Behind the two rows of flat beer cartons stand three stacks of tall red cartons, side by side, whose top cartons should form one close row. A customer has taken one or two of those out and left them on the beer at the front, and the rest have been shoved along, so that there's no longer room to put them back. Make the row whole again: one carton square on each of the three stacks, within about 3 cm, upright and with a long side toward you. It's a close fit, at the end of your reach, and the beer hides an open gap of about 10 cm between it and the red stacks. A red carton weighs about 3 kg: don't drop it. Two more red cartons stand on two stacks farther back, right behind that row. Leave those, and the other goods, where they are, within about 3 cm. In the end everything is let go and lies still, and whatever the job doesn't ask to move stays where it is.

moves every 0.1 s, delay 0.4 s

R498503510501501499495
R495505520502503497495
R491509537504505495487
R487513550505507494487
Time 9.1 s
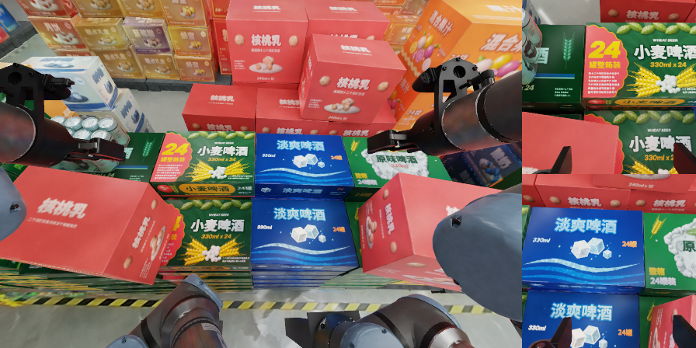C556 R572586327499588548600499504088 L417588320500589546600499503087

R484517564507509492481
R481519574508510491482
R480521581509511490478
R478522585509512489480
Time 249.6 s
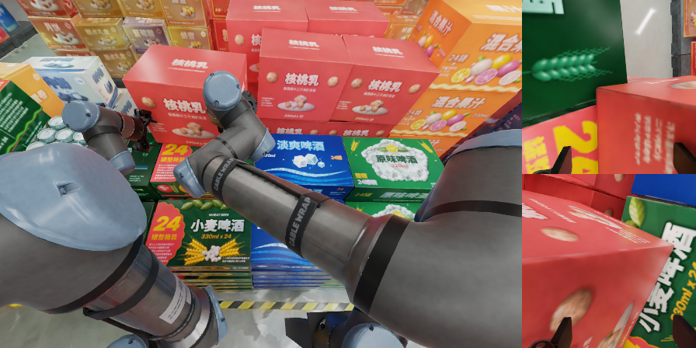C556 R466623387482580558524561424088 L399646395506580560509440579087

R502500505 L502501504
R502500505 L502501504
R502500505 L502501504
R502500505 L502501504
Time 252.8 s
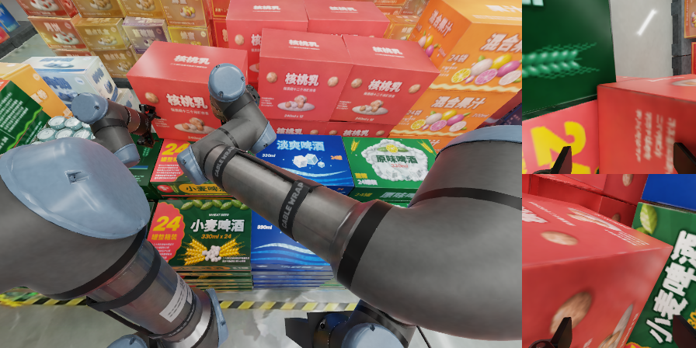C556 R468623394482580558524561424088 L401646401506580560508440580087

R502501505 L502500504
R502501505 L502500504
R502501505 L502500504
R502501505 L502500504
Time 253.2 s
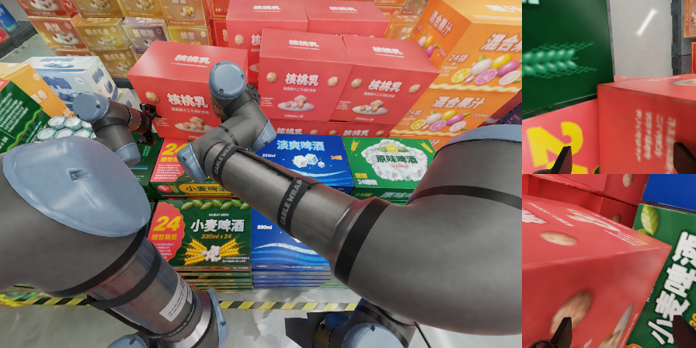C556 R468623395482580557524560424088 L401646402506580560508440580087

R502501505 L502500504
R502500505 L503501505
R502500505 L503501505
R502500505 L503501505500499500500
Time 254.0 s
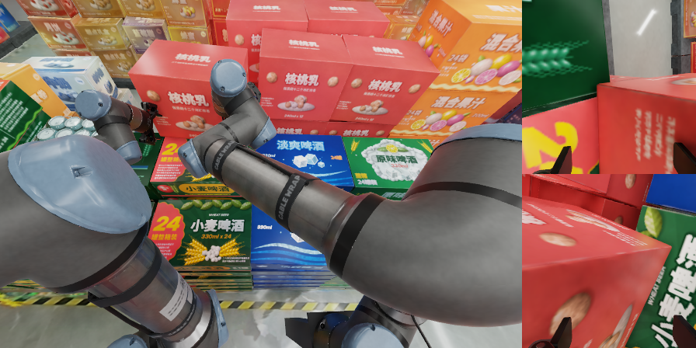C556 R469623397482580557524560424088 L401646404506580560508440580087

R502501505 L502500504
R502501505 L502500504
R502500505 L502500504
R502500505 L502501504
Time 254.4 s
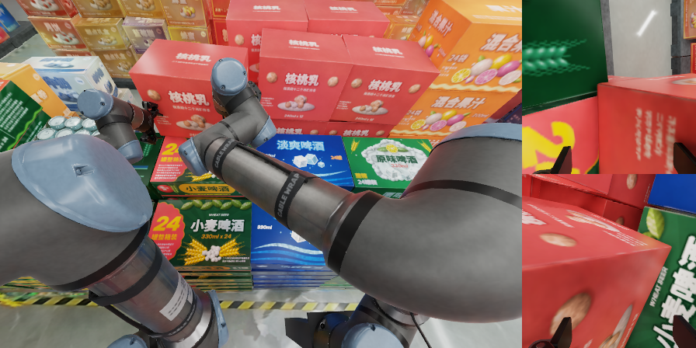C556 R469623398482580557524560424088 L402646405506580560507440580087

R502500505 L502501505
R502500505 L502501505
R502501505 L502501505
R500500500 L500500500
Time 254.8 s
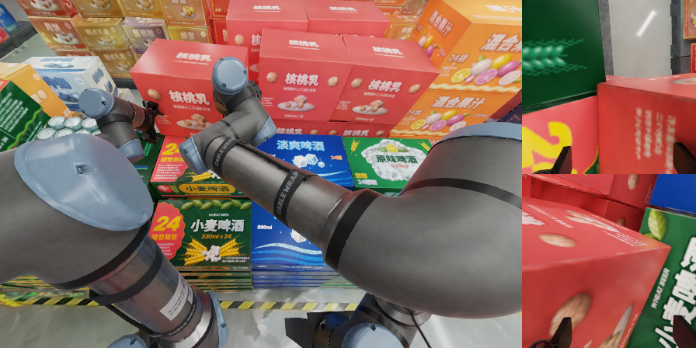C556 R469623399482580557524560424088 L402646406505580560507440580087

R500500500
R499500494
R499500494
R499500495
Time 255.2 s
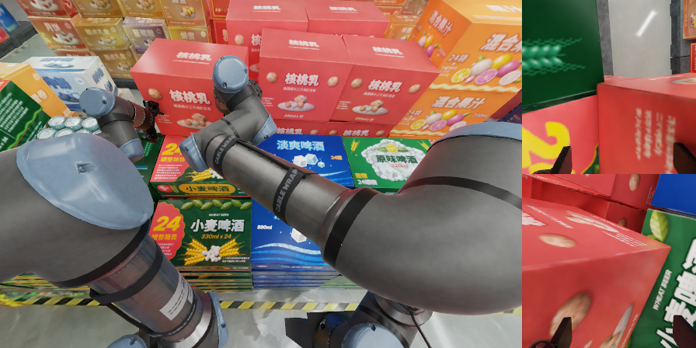C556 R470623400482580557524560424088 L402646406505580560507440580087

R499499496
R499499498
R499499498
R500498499
hold
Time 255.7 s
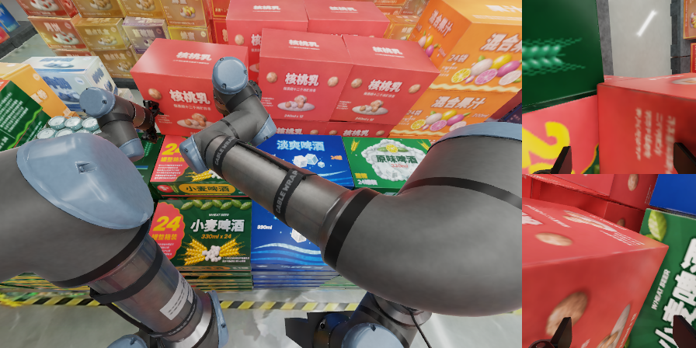C556 R470623400482580557524560424088 L402646406505580560507440580087

hold
hold
R501501501 L501499501
R501501502 L501500502
R502501503500501500500 L502499503
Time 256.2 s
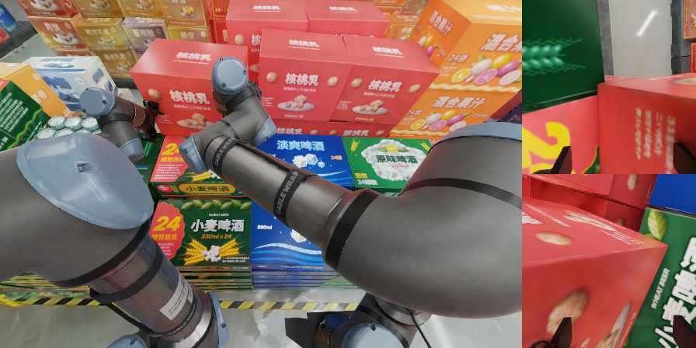C556 R469623399482580557524560424088 L402646406505580560507440580087

R502501504 L502499503
R503501506 L503499504
R503501507 L503500504
R503502507 L503500505
R502501506 L503500505
R502501506 L503501505
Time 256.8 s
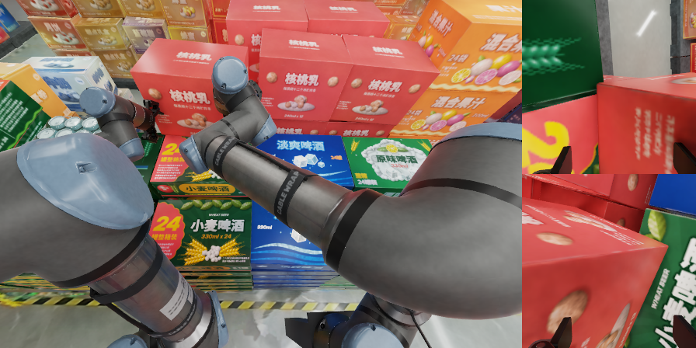C556 R470622399482580557523560424088 L402645407505580560507440580087

R501501505 L503501505
R501501506 L502501505500499500500
R501502506 L502501505
R501502506 L502502505
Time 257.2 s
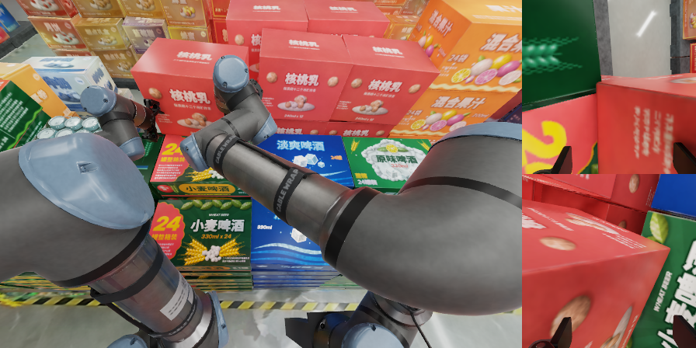C556 R470622401483580558523560423088 L403645407505580560507440580087

R501502506 L502502505
R502502506 L502502505
R502502506 L502502505
R502502506 L502502505
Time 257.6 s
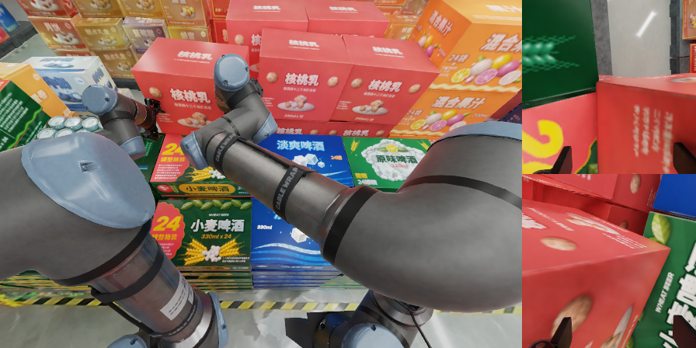C556 R471622402483580558523560423088 L403645408505580560507440580087

R502502506 L502502505
R502502506 L502502505
R502502506 L502502505
R502502506 L502502505
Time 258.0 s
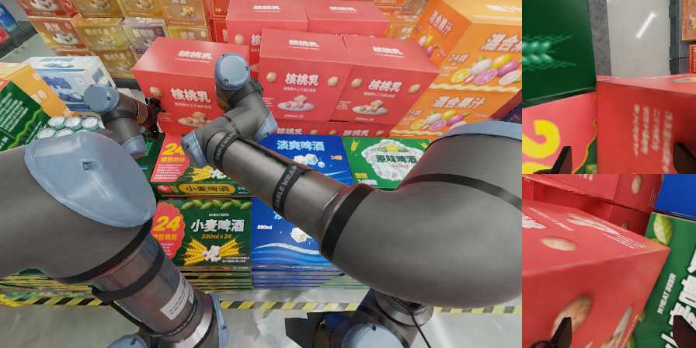C556 R471622403483580558523560424088 L404645409505580560507440580087

R502502506 L502502505
R502502506 L502503505
R502502507 L502503505
R502503507 L501503505
